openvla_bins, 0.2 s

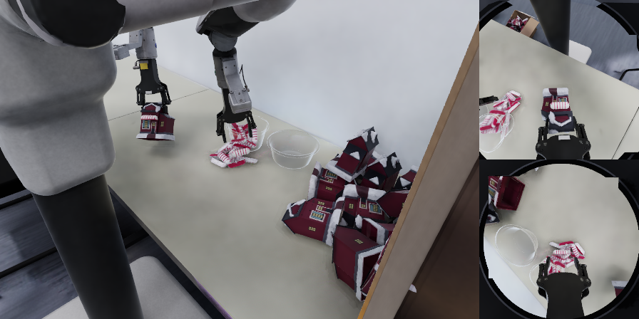R -7 -67 864, 13 84 53, -98 20 -8, 63. L -250 -151 939, 6 95 32, -96 -4 29, 60. Camera 522, 2 -83 -56

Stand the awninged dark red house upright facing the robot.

129 130 131 128 130 126 231 126 121 134 152 138 130 169
